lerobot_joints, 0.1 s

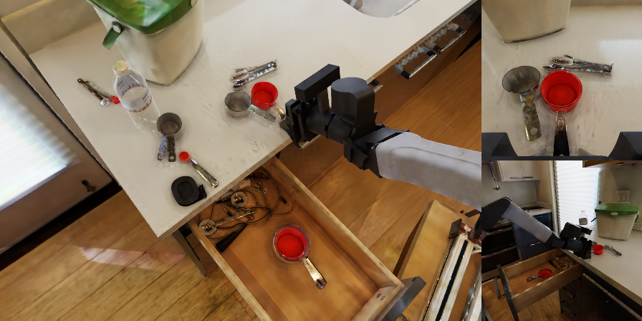R joints -14 135 90 16 -12 -6, 603 -116 17, 88 0 -47, -1 -100 -1, 38. Camera 370 238 615, 34 -30 -89, -64 -77 1
{"j1.pos": -13.8, "j2.pos": 135.3, "j3.pos": 90.3, "j4.pos": 16.2, "j5.pos": -12.0, "j6.pos": -5.9, "grip.pos": 51}

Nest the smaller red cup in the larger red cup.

{"j1.pos": -13.7, "j2.pos": 135.3, "j3.pos": 89.9, "j4.pos": 16.0, "j5.pos": -12.4, "j6.pos": -6.1, "grip.pos": 51}
